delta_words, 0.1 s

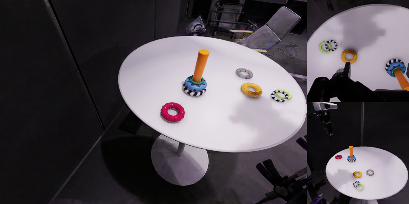R 403 83 328, 0 100 8, -98 2 -19, 88. Camera 464, 1 73 69, 100 -1 0

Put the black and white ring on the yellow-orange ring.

R right 5 down 10 away 5 tipnear 1 cw 2 close 10
